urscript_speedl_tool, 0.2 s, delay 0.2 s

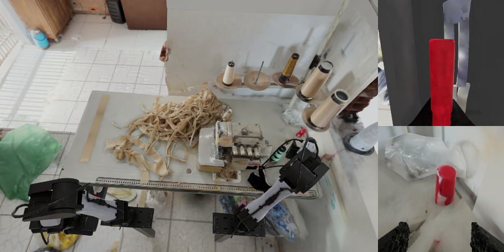R 536 947 472, 37 30 88, 92 2 -39, 53. L -481 1067 151, -9 98 17, 99 10 -8, 13. Camera 1000, 1 86 52, 100 -1 0

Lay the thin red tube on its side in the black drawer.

speedl(in_tool([0.003, 0.000, -0.001, 0.00, 0.00, 0.00]), a=5) # right
rq_move(108) # right
speedl(in_tool([0.000, 0.000, 0.000, 0.00, 0.00, 0.00]), a=5) # left
rq_move(255) # left
